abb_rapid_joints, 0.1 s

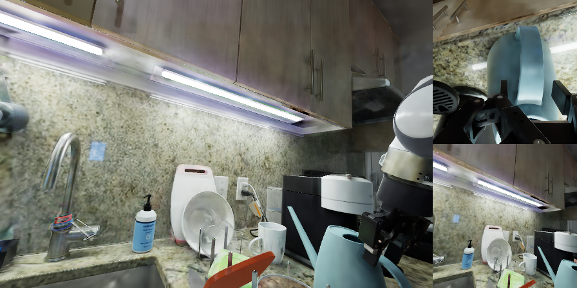R joints 97 72 -84 -145 88 128 -16, 487 -15 147, 28 -19 -94, 55 83 -1, 54. Camera 492 490 292, 67 -73 14, -74 -66 9
MoveAbsJ [97.0,72.5,-84.0,-145.0,88.5,128.0,-15.7], vmax, fine, tool0;
g_MoveTo 54.0;

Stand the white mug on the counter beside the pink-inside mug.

MoveAbsJ [96.4,71.8,-92.2,-141.9,77.4,121.5,-7.4], vmax, fine, tool0;
g_MoveTo 54.4;
